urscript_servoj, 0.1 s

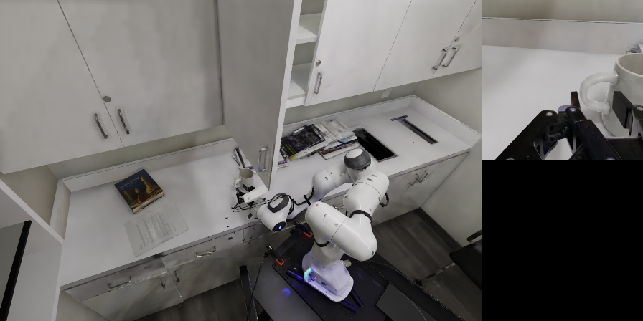R joints 93 -79 -128 -147 155 110 -66, 553 -21 89, 97 -15 -19, -15 -99 1, 41. Camera -100 558 1185, 53 -47 -71, -67 -75 0
servoj([1.6308, -1.3830, -2.2283, -2.5739, 2.7048, 1.9176, -1.1466])
rq_move(136)

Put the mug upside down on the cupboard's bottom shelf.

servoj([1.6413, -1.3863, -2.2319, -2.5493, 2.6925, 1.9452, -1.1261])
rq_move(138)
